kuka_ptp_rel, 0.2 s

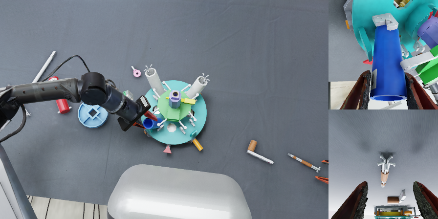R joints 1 90 -75 31 -36 99, 277 -477 50, 20 50 -85, -93 37 0, 47. L joints -26 137 -63 -4 53 -107, 353 88 136, -13 -59 -79, 66 -65 38, 34. Camera 159 23 1027, 26 3 -96, 10 -99 0

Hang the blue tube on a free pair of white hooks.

R: GRIP(48.3)
L: PTP_REL {A1 -0.03, A2 0.03, A3 0.00, A4 0.02, A5 -0.06, A6 0.00}
L: GRIP(20.4)
